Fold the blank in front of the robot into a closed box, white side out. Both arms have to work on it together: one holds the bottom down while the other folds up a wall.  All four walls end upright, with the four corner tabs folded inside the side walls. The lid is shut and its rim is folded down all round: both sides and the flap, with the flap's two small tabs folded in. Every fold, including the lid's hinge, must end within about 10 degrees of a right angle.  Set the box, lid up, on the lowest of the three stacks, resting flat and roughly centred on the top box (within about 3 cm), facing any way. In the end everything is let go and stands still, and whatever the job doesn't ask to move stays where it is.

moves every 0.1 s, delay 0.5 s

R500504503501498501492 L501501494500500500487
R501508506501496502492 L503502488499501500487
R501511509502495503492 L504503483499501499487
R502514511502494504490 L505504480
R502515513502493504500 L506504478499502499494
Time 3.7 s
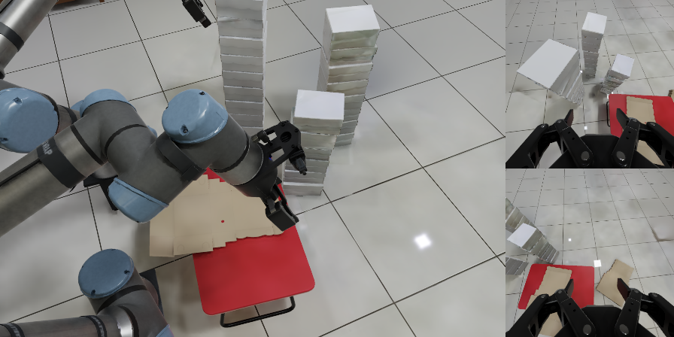C553 R513670354546588513529499404087 L465669503546588513530499405088

R502516513503493505500 L506504477
R502516513503493505500 L506504476499502499500
R502514512502494504500 L505504479
R502514512502493504493 L505505479499501499487
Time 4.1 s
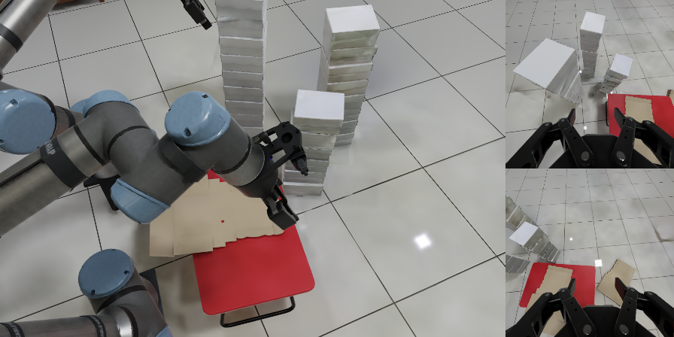C553 R513671355544589514531500405080 L466670501546588513530498404077

R502514512502493504493 L505505479498501499487
R502515512503493504493 L506506478498502499487
R502516512503493505490 L506506478
R502516512503493505500 L506507477499502499494
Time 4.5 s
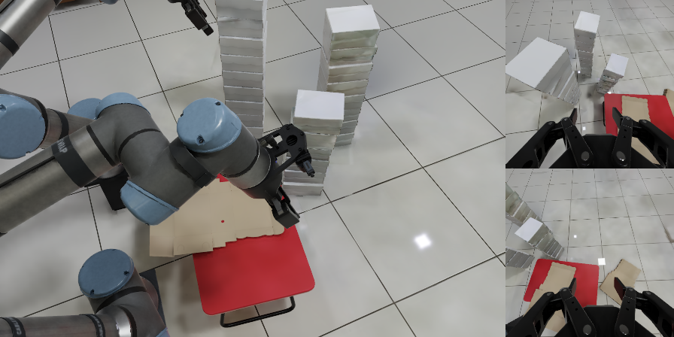C553 R514675358540590519536503407078 L467671495547587511528497404074

R502516513503493505500 L506507477
R502516513503493505500 L506507477499502499500
R502514512502493504500 L505506480
R501514511502493504495 L505507480498502499487
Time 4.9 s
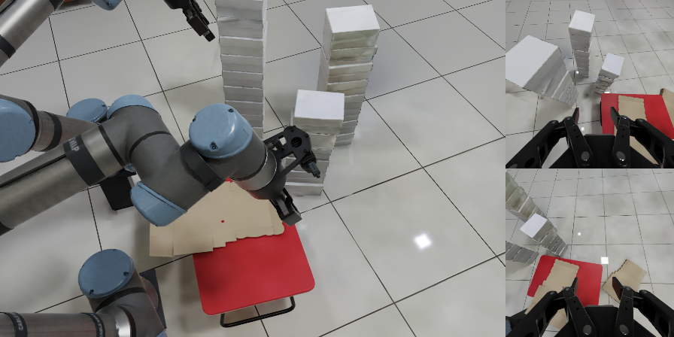C553 R514678361536591523541506409071 L469672490548587509527495404064

R501514511502493504495 L505507480498501499487
R501515512502493504495 L505508479498501499487
R502516512503493504490 L505509478
R502516513503493504500 L505509477499502499494
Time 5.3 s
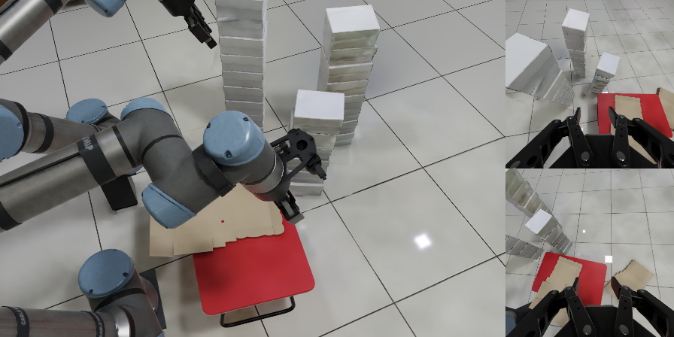C553 R515682364530591527546510412068 L470674485549587508525494403061

R502516513503493505500 L505509477
R502516513503493505500 L505509477499502499500
R502514511502493504504 L505508480
R502515511502493504496 L505509481499502499487
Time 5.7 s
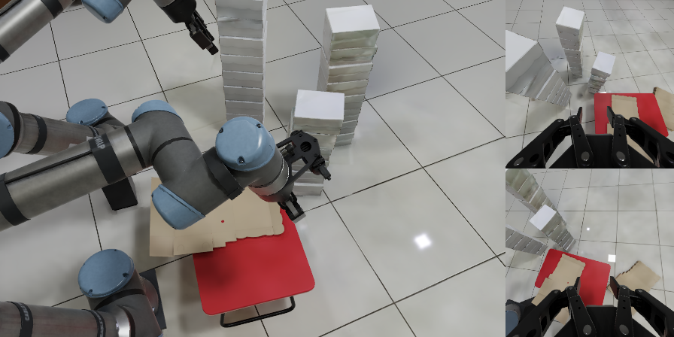C553 R515685367526592530551513415063 L471676480549587506524493403051

R502515511502493504500 L505510481499502499487
R501515512502493504500 L505511480499502499487
R501516512503493505492 L505511479
R501516512503493505500 L505511479498501499494
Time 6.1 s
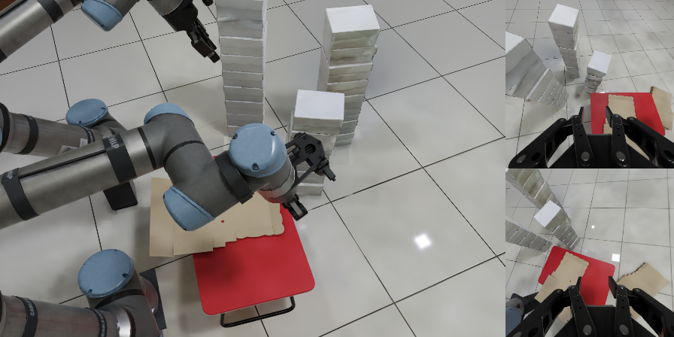C553 R515689370520592534555518419058 L473678474550586504523492403048

R502516512503493505500 L505511479
R502516512503493505500 L505512479498502499500
R502514511502494504500 L505510481
R502514511502494504492 L505511481499502499486
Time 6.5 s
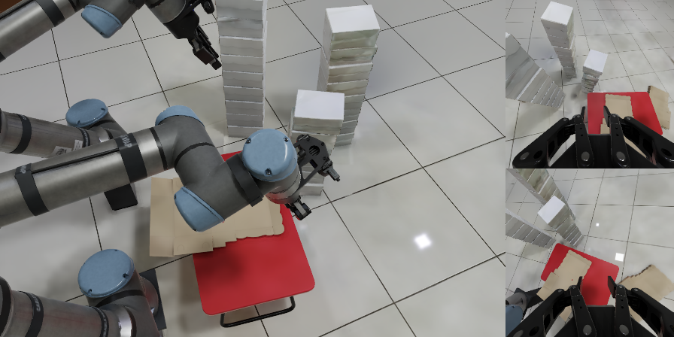C553 R515692373515592536559521422054 L474680470551586503521491403038

R502514511502493504492 L505512481499502499486
R502515512503493504492 L505513481499501499486
R502515512503493504490 L505514481498501499490
R502515512503493504500 L504514480498501499494
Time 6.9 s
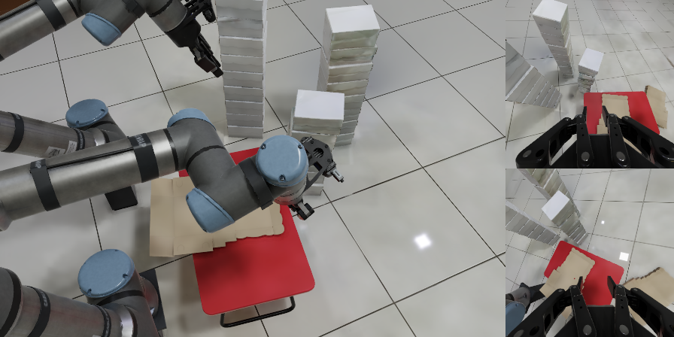C553 R516696375509592539563525426054 L475683464551586501520489403035

R502515512503493504500 L504514480
R502515512503493504500 L505514480499502499500
R502514511503493504500 L504512482
R502514511502493504494 L504513483499502499487
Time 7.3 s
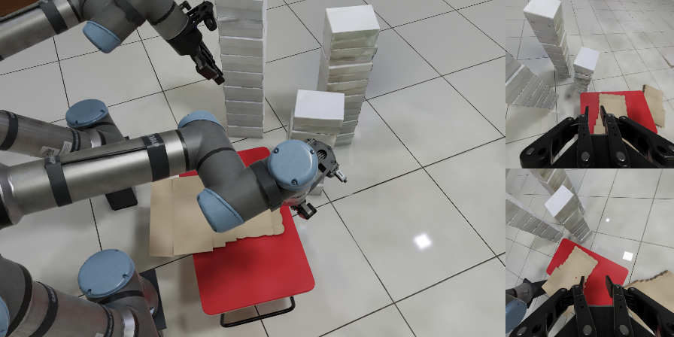C553 R516700378504591541566529430046 L476686460552585499518488402024

R502514511502493504494 L504513483499502499487
R502515512502493504494 L504514482498502499487
R502515512503493505490 L505515482
R502515512503493505500 L505516481498502499494
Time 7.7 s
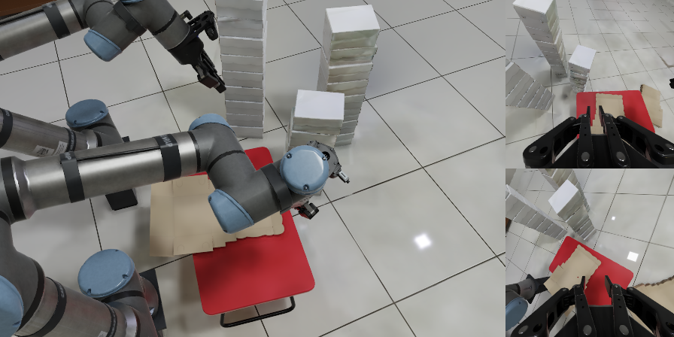C553 R516703381499590543568532434043 L477688456553585498518487402021

R502515512503493505500 L505516481
R502516512503493505500 L505516481
R502514511502493504500 L504514483
R502514511502493504495 L504514483499501499492
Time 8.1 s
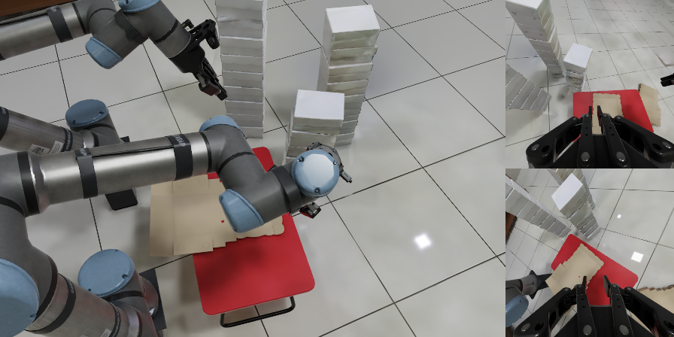C553 R516707383493589544571536439038 L478691451553584496516486402014

R502514511502493504495 L504515483499502499492
R501515511503493504495 L504516483498502499492
R501515512503493504490 L504517483
R501516512503493504500 L504517483
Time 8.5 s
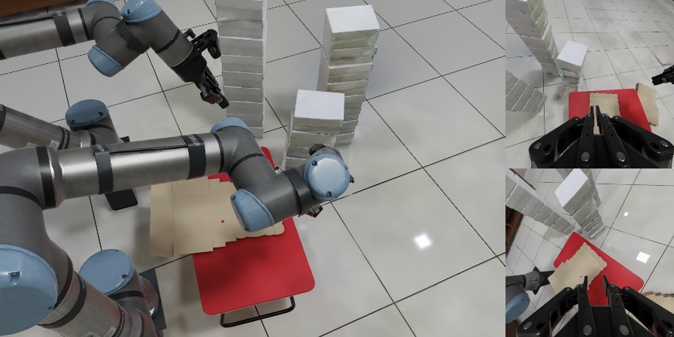C553 R517711386486588546573541445033 L479696446554584494514484402008

R502516512503493505500 L504517482498502499500
R502516512503493505500 L504517482
R502514511502493504504 L503515484
R501514511502493504500 L503515484499502499500
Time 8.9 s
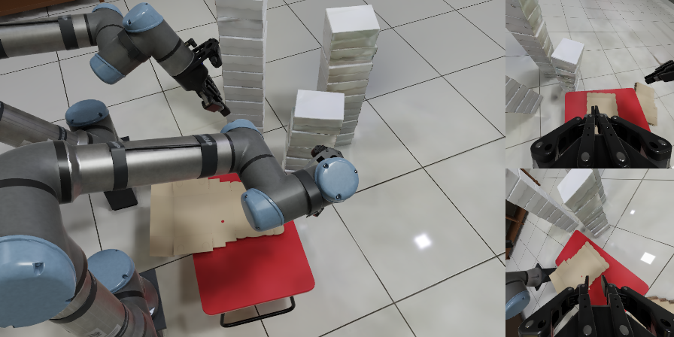C553 R517714389480586547574544450029 L480699442555583493513483402002

R501514511502493504500 L503516485
R501515511503493504500 L504517484499502499500
R501516511503493505500 L504518484
R502516512503493505500 L504518484498502499500
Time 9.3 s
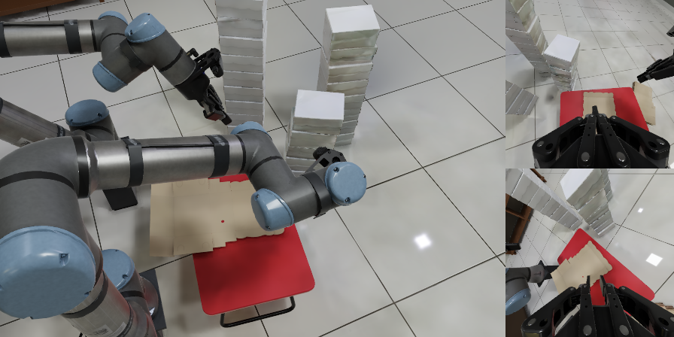C553 R517718391474584547575548455023 L481703438555583491511482402000

R502516512503492505500 L504518483
R502516512503492505500 L503518483
R501515511502493504500 L503516485498501499500
R501515510502493504500 L503517486
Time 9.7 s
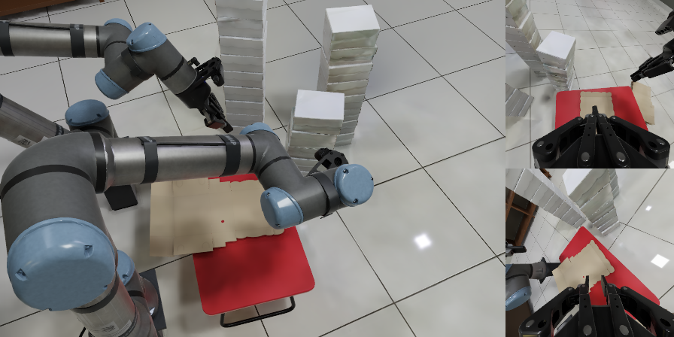C553 R518722394469582547576551460028 L482707434555583489510481402000

R501515510502493504500 L503517486498502499500
R501516510503493504500 L503518485
R501516511503493504500 L503519485
R502517511503493504500 L503519484499502499500
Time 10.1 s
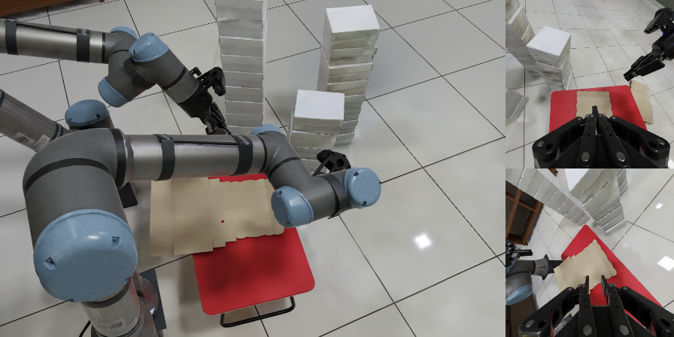C553 R518726397463580547576555466028 L483711430556582487508479403000

R502517511503493505500 L503519484
R502517511503493505500 L503519484499502499500
R501515510502493504500 L503517486
R501515510502493504500 L503517486498502499500
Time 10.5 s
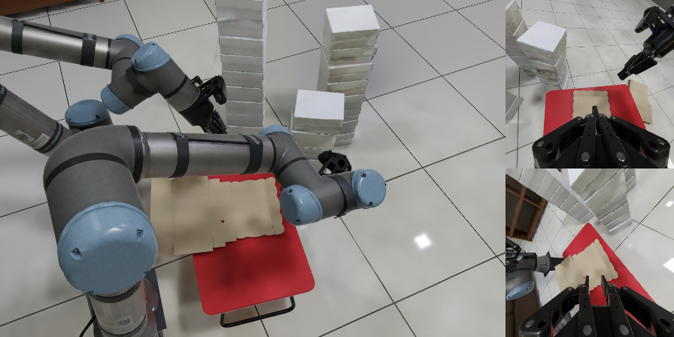C553 R518729399457578546576559472028 L484715427556581486507478403000

R501515510502493504500 L503518487
R501516510503493504500 L503519486
R501517510503493505500 L503519486498501499500
R501517510503493505500 L503520485
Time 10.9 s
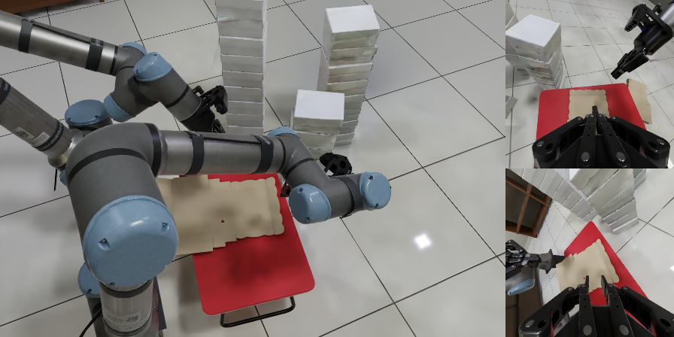C553 R518733401452575546575562478028 L484720423557581484505477403000

R501517510503493505500 L503520485499501499500
R501517510503493505500 L503520485499502499500
R501515509502493504500 L503518487
R501516509502493504500 L503518488
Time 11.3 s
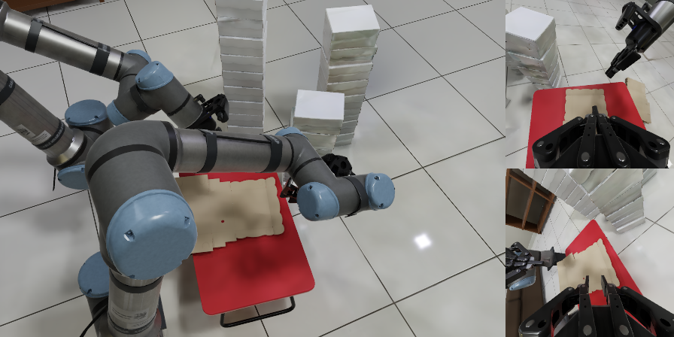C553 R518737403447572544574565483028 L485724420557580482504476403000

R501516509502493504500 L503518488
R501517509503493504500 L503519487
R501518509503493504500 L502520487
R501518508503493504500 L502520487
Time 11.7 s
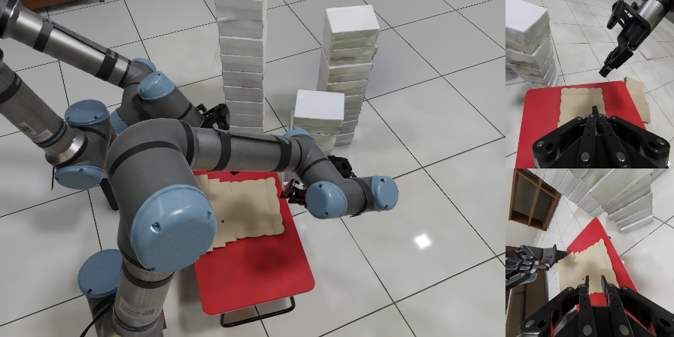C553 R519741406441569542572568489028 L486729416557580481503475403000

R501517508503493504500 L502520487
R501517508502493504500 L502519488
R501515507502494504500 L502518488
R501512506502495503500 L502514491
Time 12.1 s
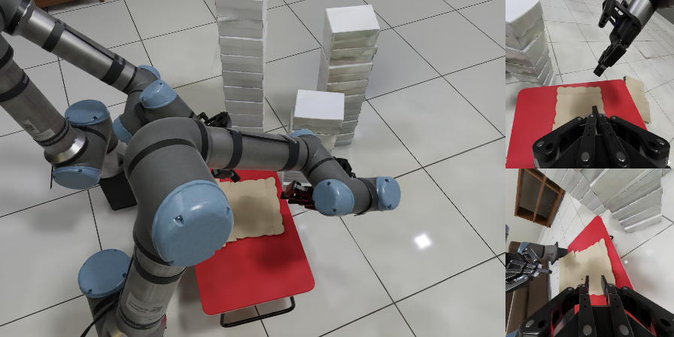C553 R519745407437566540570571494028 L487733413557579480502474403000

R501512505501496503500 L501510494
R501512504501497502500 L501506496
R501513504501497502500 L501503498
R501512503501498501500
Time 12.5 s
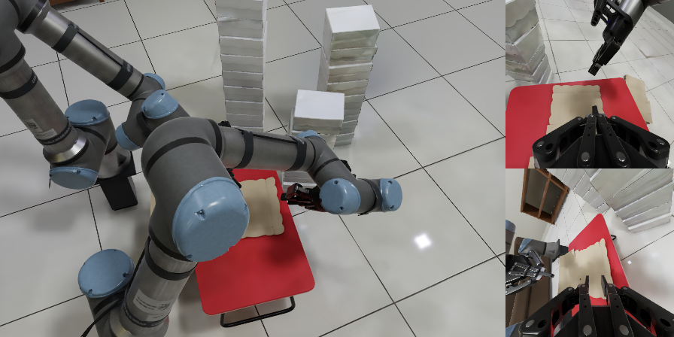C553 R519749409432563538568573500028 L487738410557579480502474403000

R501512503501498501500
R500511503
R500510503501498501500
R500509503
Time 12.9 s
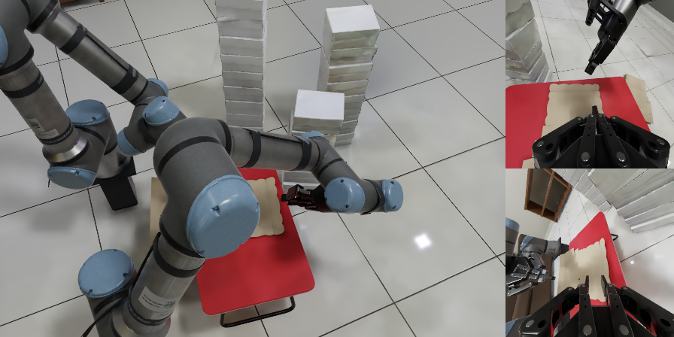C553 R519752410429561536566575503028 L487740408557579480502474403000

R501508503
R501507502
R501507502
R500506502500499501500
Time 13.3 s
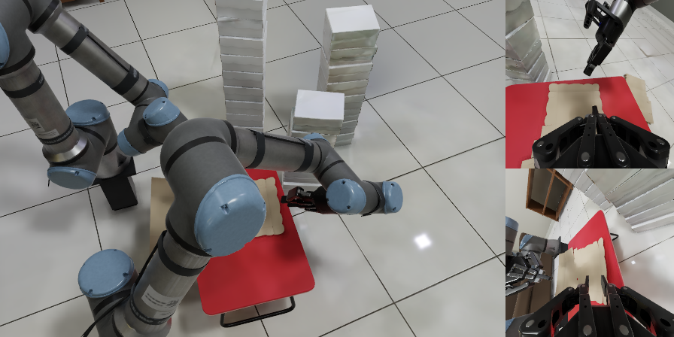C553 R519755411428560535565575505028 L487741408557579480502474403000

R500506502
R500505502
R500505502
R500505502
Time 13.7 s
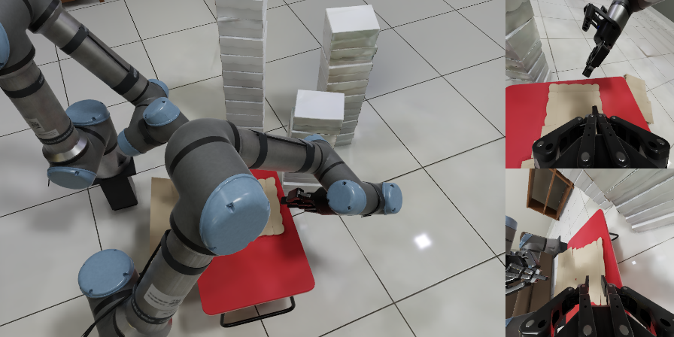C553 R519756411428559535565576506028 L488741408557579480502474403000

R501505502500499500500
R501505502
R501504502
R501504501501499500500
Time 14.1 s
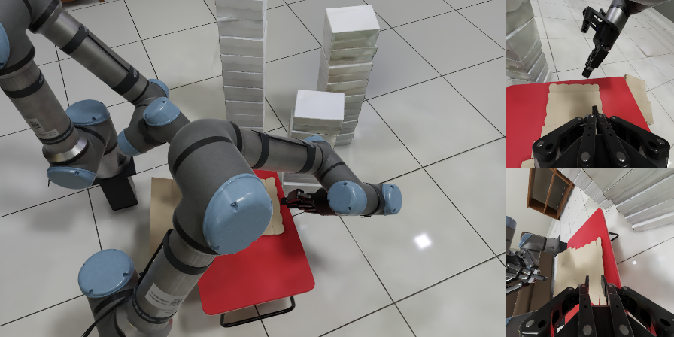C553 R519758412427559535565576506028 L488741408557579480502474403000

R500504501
R500505501
R500504501
R500503501
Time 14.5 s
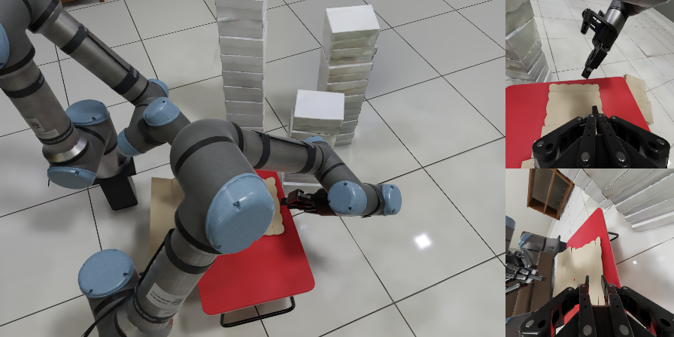C553 R519759412427559534564576506028 L488741408557579480502474403000

R500502501
hold
hold
hold
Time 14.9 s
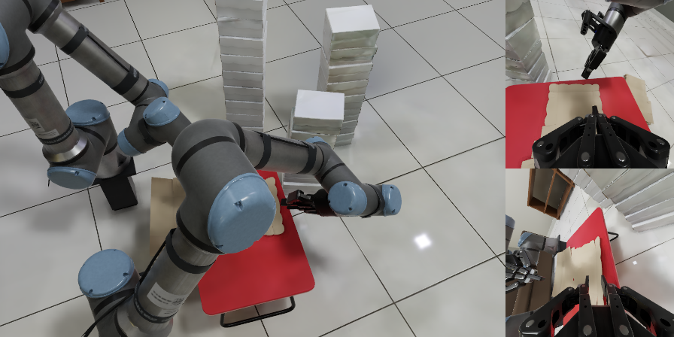C553 R519760412427559534564576507028 L488741408557579480502474403000

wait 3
R500505500
R499509500
R499510501500499501500
R498512501
R497512501
R498512501
R499509500
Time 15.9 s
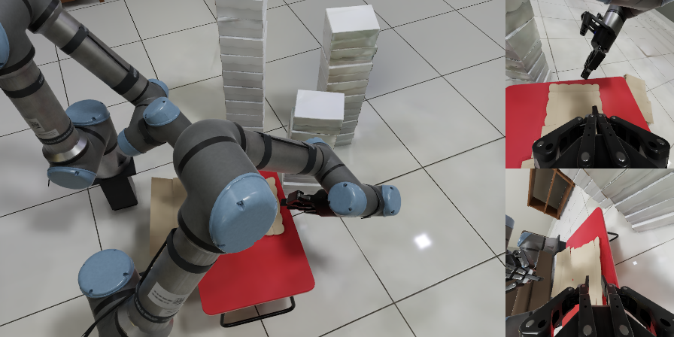C553 R519761412426559534564576508028 L488741408557579480502474403000

R497509500
R495508501
R495506501
R494505501
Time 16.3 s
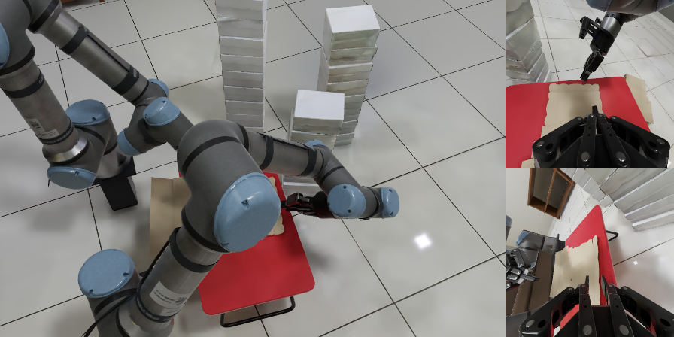C553 R519763412426558534564577508028 L488741408557579480502474403000

R493503501
R493502501
R493501501
R494499501
